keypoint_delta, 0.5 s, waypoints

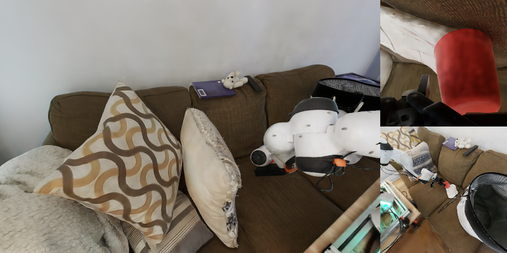R 518 794 891, 49 55 68, -86 42 27, 87. Camera 855, 3 56 83, 100 -6 0

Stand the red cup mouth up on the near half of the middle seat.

R507511515505496496498501502
